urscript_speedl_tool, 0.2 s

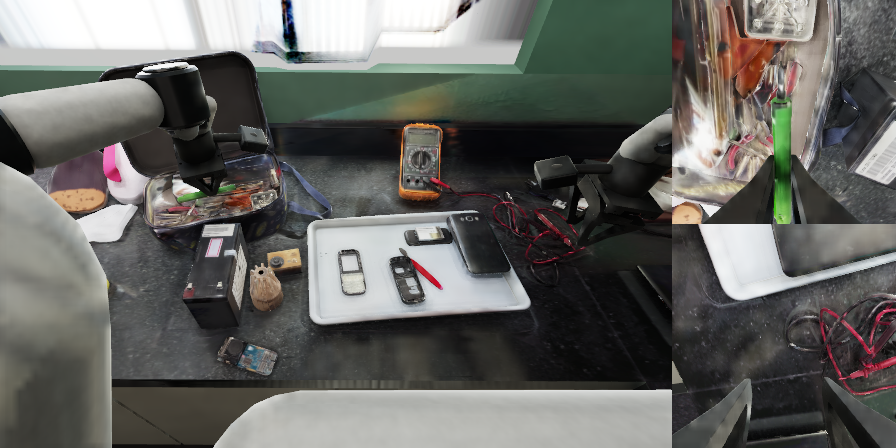R 379 372 349, -8 100 0, 16 1 99, 44. L -224 388 461, -8 99 15, 39 17 -91, 10. Base. Camera 523, 0 72 69, 100 -1 0

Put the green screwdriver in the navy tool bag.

speedl(in_tool([0.000, 0.000, 0.000, 0.00, 0.00, 0.00]), a=5) # right
rq_move(126) # right
speedl(in_tool([-0.028, -0.008, 0.005, 0.02, -0.01, -0.03]), a=5) # left
rq_move(240) # left
set_base([0.000, 0.000, 0.00])
